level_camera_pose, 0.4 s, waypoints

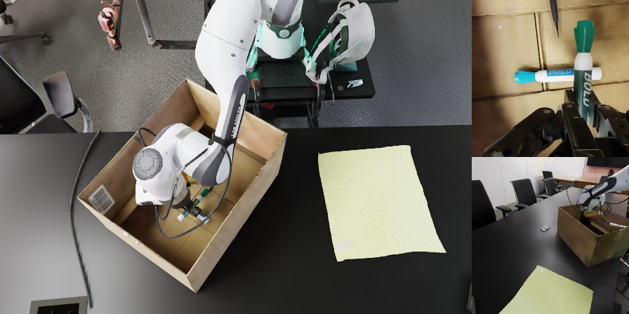R -142 1051 372, 13 99 7, 77 -6 -63, 16. Camera 1149, -1 89 46, 100 1 0
R465763343513599507577494437016

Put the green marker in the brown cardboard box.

R461771338513599504578493437000
